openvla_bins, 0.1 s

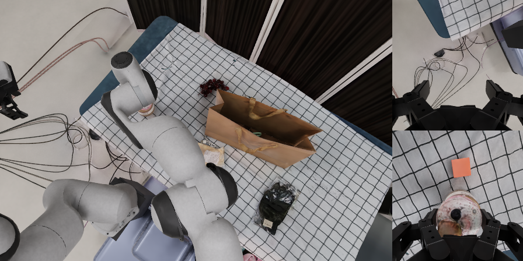R -228 -124 1037, 0 28 96, -89 43 -13, 63. L -615 -90 831, 0 27 96, 45 86 -24, 85. Camera 1079, 0 -28 -96

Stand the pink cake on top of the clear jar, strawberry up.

125 126 130 128 128 128 69 128 128 128 128 128 128 255
